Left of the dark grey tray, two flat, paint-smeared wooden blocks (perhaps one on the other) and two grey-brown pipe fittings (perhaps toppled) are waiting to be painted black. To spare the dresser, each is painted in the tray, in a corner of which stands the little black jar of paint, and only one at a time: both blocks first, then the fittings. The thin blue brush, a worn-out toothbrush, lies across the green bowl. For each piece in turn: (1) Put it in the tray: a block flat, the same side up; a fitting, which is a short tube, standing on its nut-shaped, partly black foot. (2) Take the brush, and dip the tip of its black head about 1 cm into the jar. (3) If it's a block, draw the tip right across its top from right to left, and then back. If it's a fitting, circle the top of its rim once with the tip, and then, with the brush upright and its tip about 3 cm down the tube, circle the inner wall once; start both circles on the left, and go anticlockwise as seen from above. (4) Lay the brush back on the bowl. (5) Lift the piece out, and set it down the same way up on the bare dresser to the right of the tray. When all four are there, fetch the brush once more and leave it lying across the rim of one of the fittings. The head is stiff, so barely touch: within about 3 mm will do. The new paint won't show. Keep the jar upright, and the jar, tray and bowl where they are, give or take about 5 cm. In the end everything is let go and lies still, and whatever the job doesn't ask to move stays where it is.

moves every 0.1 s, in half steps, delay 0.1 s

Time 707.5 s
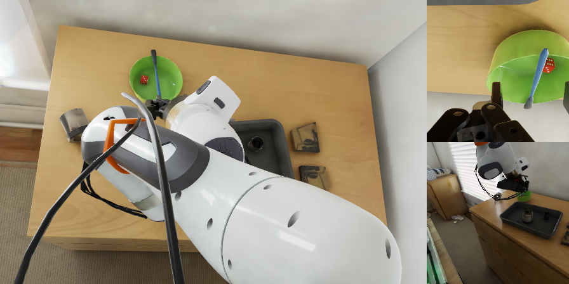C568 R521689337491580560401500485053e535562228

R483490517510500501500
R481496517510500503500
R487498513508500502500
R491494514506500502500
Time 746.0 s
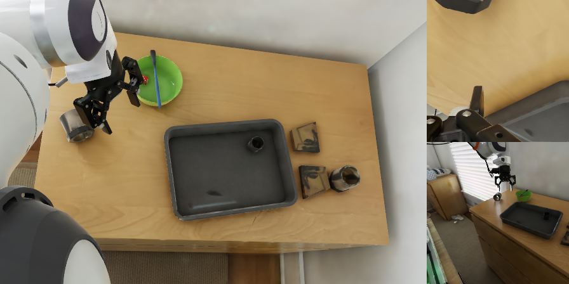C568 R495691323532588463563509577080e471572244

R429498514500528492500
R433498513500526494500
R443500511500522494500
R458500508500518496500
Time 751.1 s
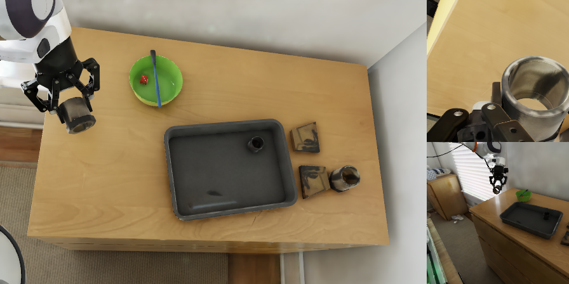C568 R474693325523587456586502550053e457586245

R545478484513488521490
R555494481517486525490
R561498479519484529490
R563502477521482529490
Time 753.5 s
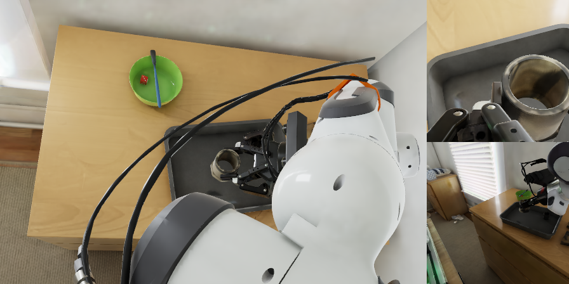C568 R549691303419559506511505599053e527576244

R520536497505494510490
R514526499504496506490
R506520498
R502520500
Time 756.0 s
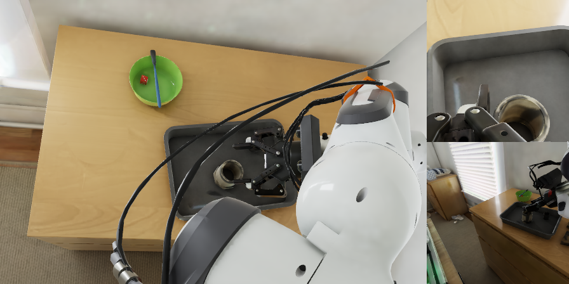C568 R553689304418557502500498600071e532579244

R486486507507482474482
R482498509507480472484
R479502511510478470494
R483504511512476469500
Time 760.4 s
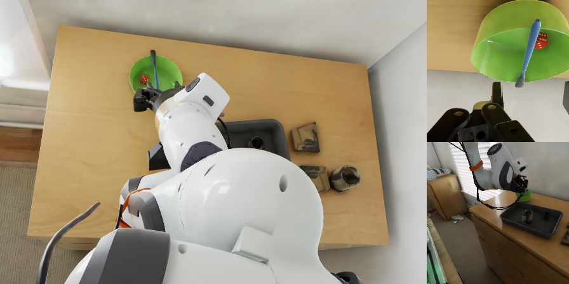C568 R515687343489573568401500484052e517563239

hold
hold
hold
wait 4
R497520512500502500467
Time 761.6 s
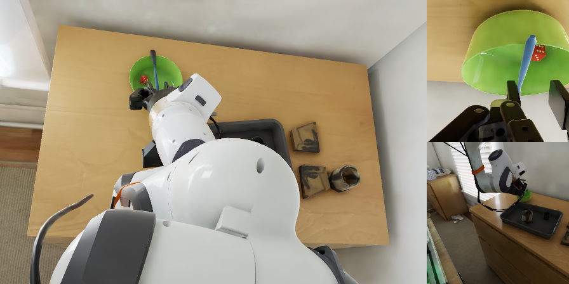C568 R513693345489573567401499485030e516568243

R497528514
R495522514e515522511
R501514510e520516505
R502514504
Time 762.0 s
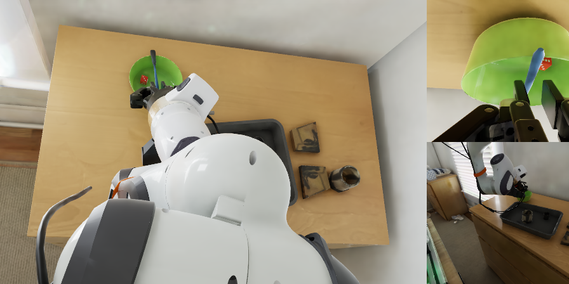C568 R514697348490573568401500485019e517572246

R500518502
R498516506
R500516506
R500510506
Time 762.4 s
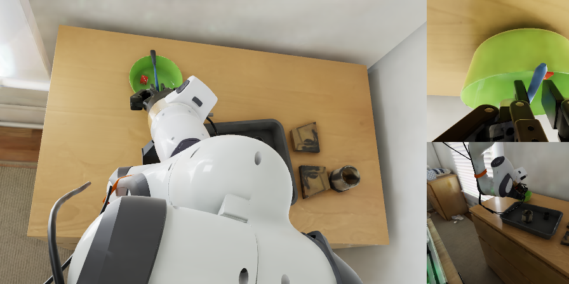C568 R514700348490573567401500485019e518574246

R500506504502500500481
R500502504502500500481e516506499
R502502502500500500483e516504497
R500502500500500500493
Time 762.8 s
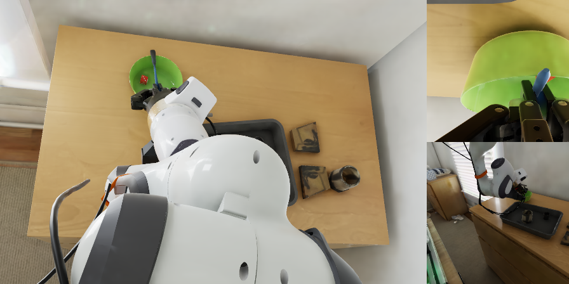C568 R514701348490573568401500485007e519575247

R500502500500500500493
R498502500500500500493
hold
hold
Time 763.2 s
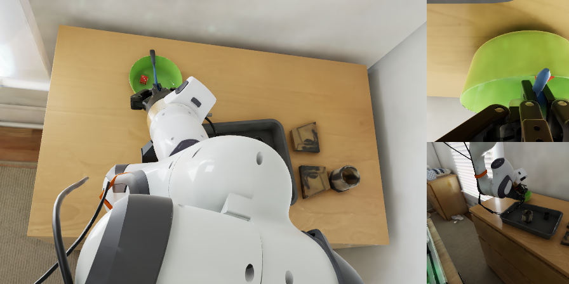C568 R513701348490573568401500485007e519575247

hold
hold
hold
hold
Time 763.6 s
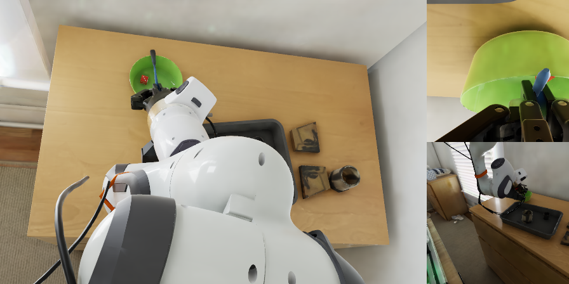C568 R514701348490573568401500485007e520575247

R504478498498500500493
R506452496494500500493
R516436491488500499493
R521440485484500499493
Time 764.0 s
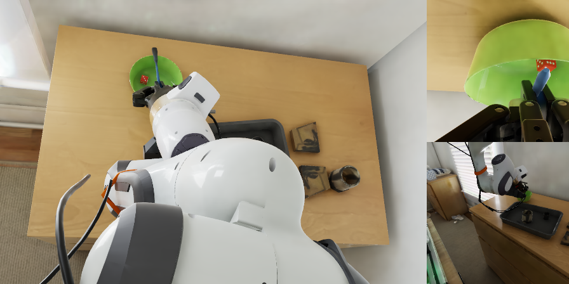C568 R515696348491575566401500485007e521571243

R531458480480500497493
R535464478476498497493
R545466474468500496493
R553466475466500494493
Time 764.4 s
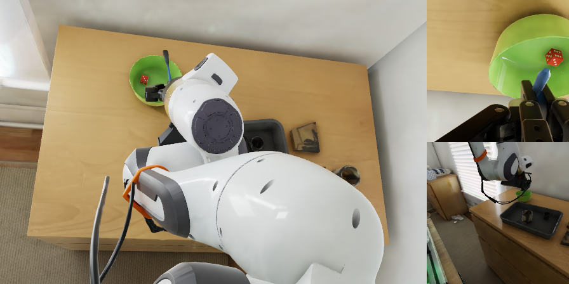C568 R522688344492585552401500485007e527561232

R553472473464498494493
R543474472464498496493
R549472472464500496493
R555472473464500494493
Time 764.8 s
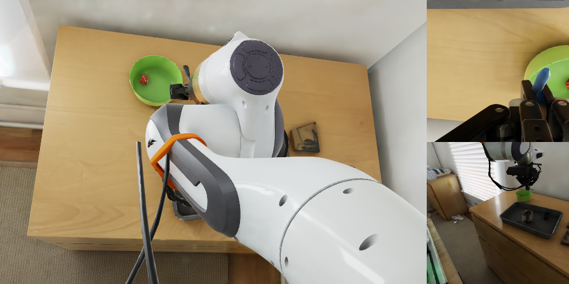C568 R533683337496596528401500485007e535558223

R553474473464500494493
R553472475464500494493
R553474475464500494493
R555478477464500494493
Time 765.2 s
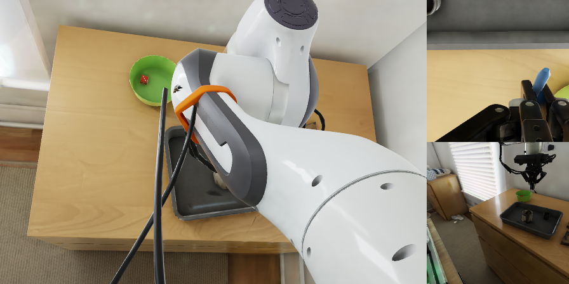C568 R544678330499600502401500484007e535558223

R551478481468500494493
R545480484472500495493
R537482486478500493493
R522490495488502495493
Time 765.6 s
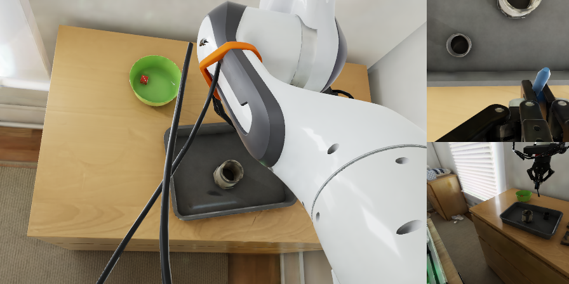C568 R553674325502598480401499484007e536562228

R518492497490502495493
R520492493490500495493
R522490495488500495493
R518490497492500496493
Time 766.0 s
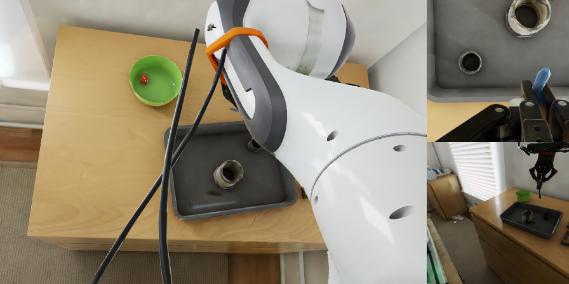C568 R556673323503596473401499485007e536565231

R518492497492500496493
R518492497492500496493
R518492497492500496493
R514492501494500496493
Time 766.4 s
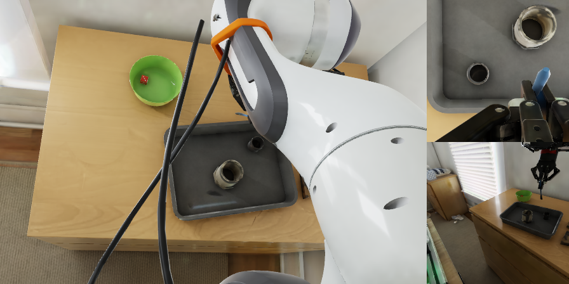C568 R560671322505594466401499484007e536567233

R510494501
R506496502
R506498502
R506498502
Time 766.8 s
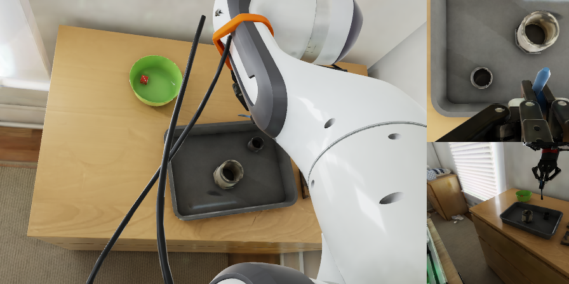C568 R560671321505593464401499484007e535568234

R504496504
R502498504
hold
hold
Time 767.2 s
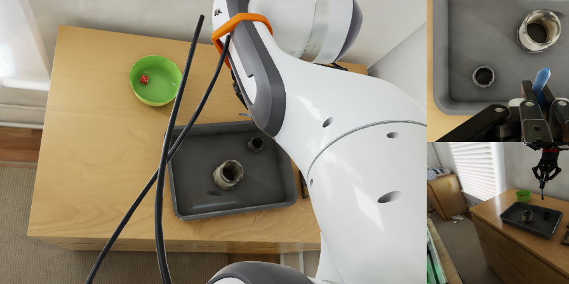C568 R561671322506593464401500484007e535569234

hold
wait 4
R525506487484500499493
R551512477468500496493
R565516479458500496493
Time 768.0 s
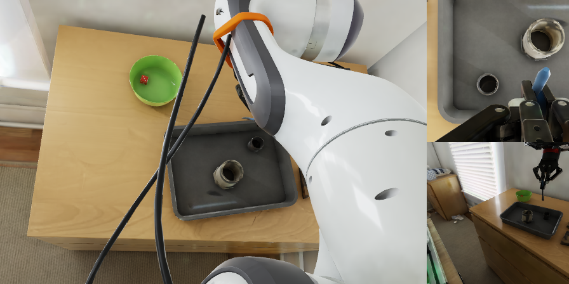C568 R562671320507592461401501484007e535569235

R561516485460500494493
R534518492478500497493
R512530503
R502536500
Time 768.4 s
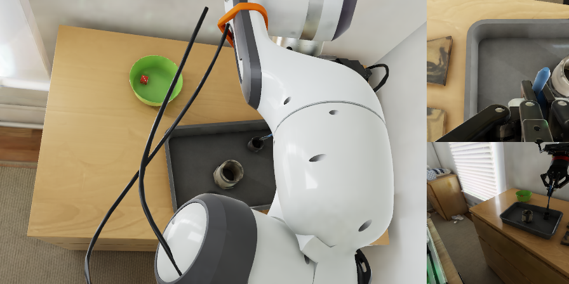C568 R573676316510579440401500484007e533592249

R500538496
R498530500
R498518500
R500472500
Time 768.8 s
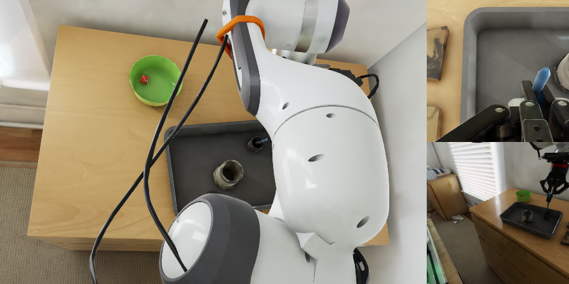C568 R574683316509579440401500484007e534593249

R500440500
R484434491496500500493
R469454482494500500493
R452486467490500499493
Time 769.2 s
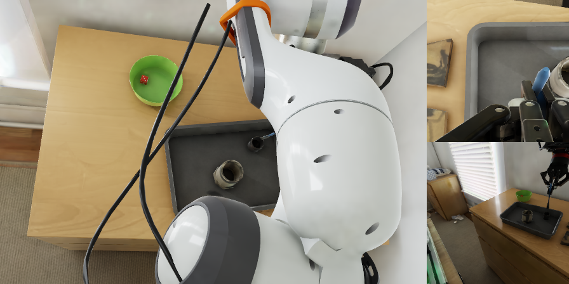C568 R572672315510579439401500484007e533588247

R444492459490502499493
R440492457490502499493
R444494461490500499493
R463498476494500500493
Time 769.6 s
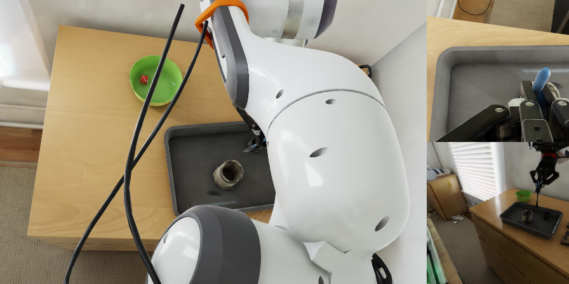C568 R561670308511574433401500485007e531580245

R471498480494500500493
R473498481
R469498478494500500493
R475498483
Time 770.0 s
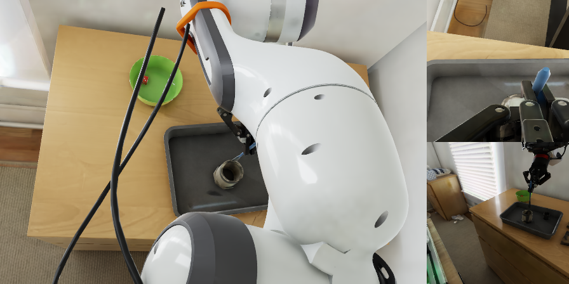C568 R555670304511571430401500484007e529577244

R487500489
R490506492498502500493
R492510494
R490514493
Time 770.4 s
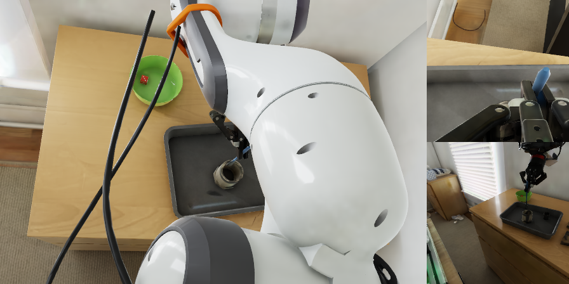C568 R552670302512570429401501484007e528575243

R490514495498500502493
R490512495
R490510495
R494506498
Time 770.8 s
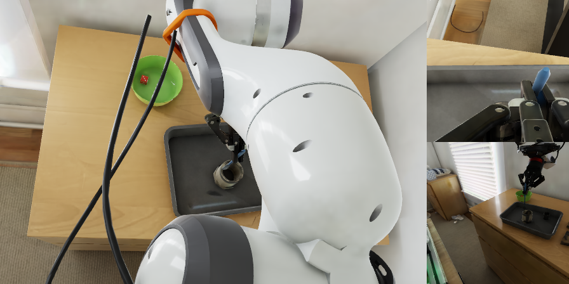C568 R551672301511569428401500484007e528575243

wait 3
R498502500
R500506500
R500510500
R500512500
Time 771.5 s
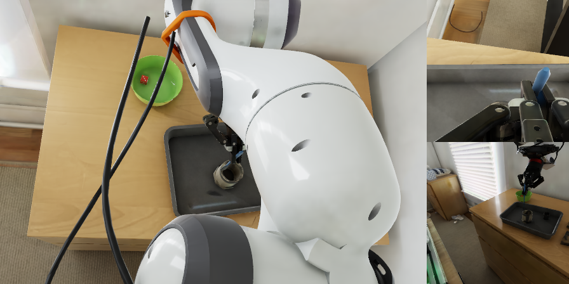C568 R550673300511569428401500484007e528576244

R500512500
R500510500
R500512500
R500514500
R500500500
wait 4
R500498500
R500498494
R503498486
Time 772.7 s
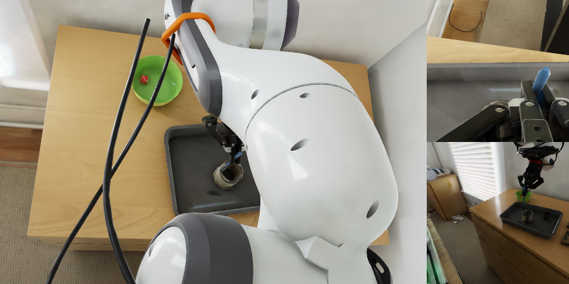C568 R550674300511569428401500485007e528576244

R509500478
R515500477
R519500481
R521500485
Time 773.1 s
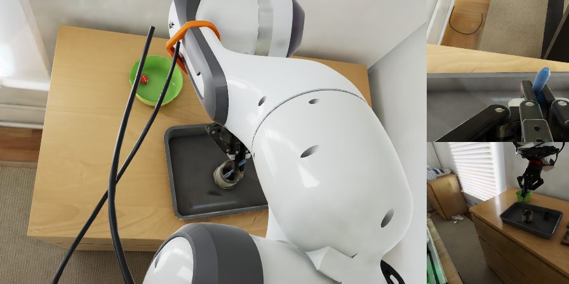C568 R552674296511569428401500485007e529573241

R524500493
R530500498
R530500508
R525500513
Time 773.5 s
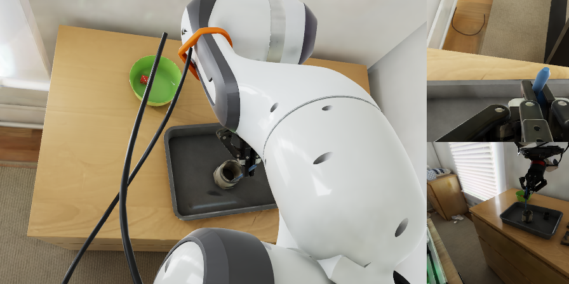C568 R557674295511569429401500485007e531573240

R521500521
R517500525
R511500529
R505500528
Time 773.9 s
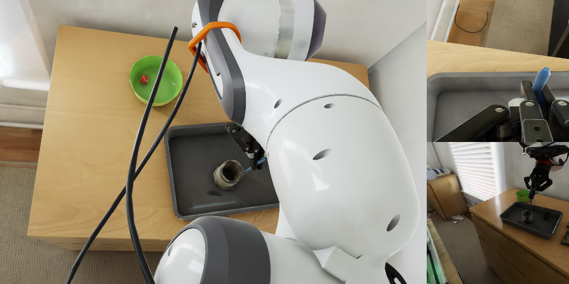C568 R561674299511569429401500485007e531577243

R499498528
R493498528
R487498523
R481500519
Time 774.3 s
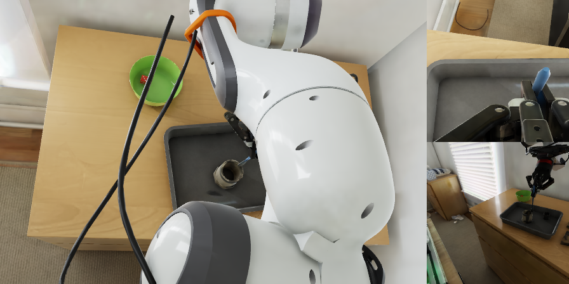C568 R560674304511569429401500485007e530582246

R477500511
R474500507
R474498499
R472498491
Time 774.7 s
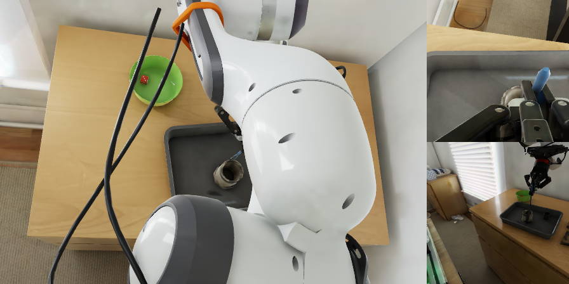C568 R555674307511569429401500484007e528583248

R477498483
R481500479
R487502473
R491502472
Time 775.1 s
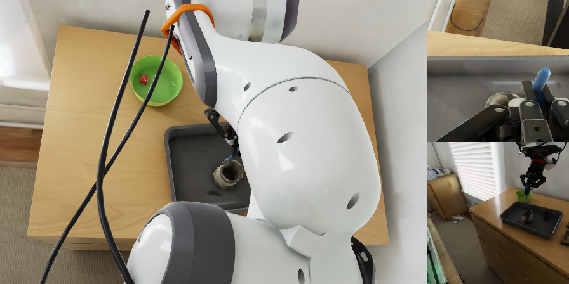C568 R551674303511569428401500484007e527579246

R497500478
R499500486
R510498499
R522498509
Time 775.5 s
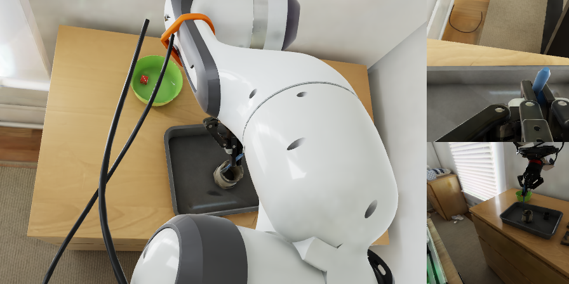C568 R550674299511569428401500485007e528575243

R522502509
R514508505
R502524500
R500536502
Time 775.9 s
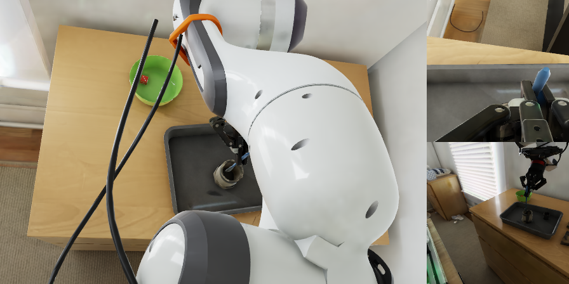C568 R553675300511569428401499485007e529577244

R498542502
R498536502
R496514502
R496502502
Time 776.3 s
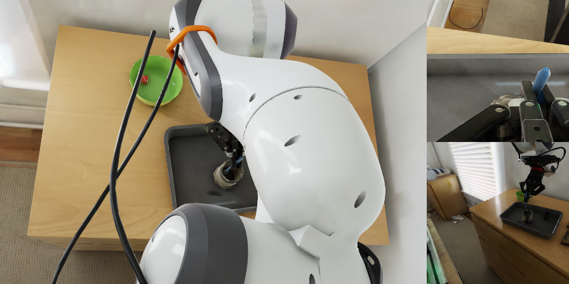C568 R552682300511569428401499485007e529580246

R500498496
R500500492
R507500486
R509500484
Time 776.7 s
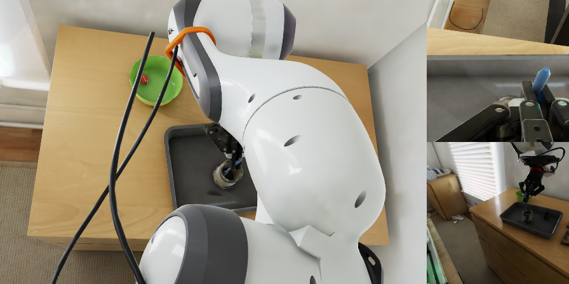C568 R552682299511569428401500485007e529579245

R515500485
R517500487
R520500497
R522500503
